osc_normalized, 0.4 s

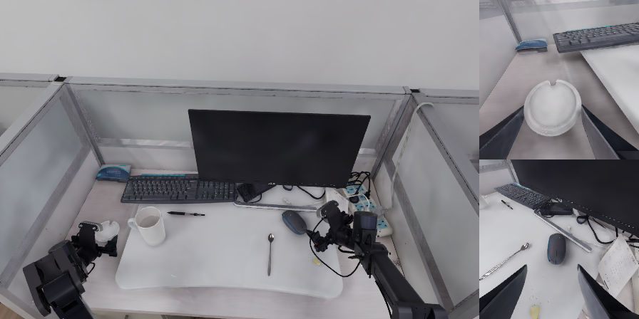R 452 -190 161, 61 60 -52, 70 -72 -1, 78. L 406 545 42, 91 -4 -41, -4 -100 0, 87. Camera -114 0 1009, 70 7 -71, 11 -99 0

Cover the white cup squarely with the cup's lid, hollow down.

[0.000, 0.000, 0.000, 0.000, 0.000, 0.000, -0.78, -0.092, -0.109, 0.394, -0.337, -0.015, 0.065, -0.04]
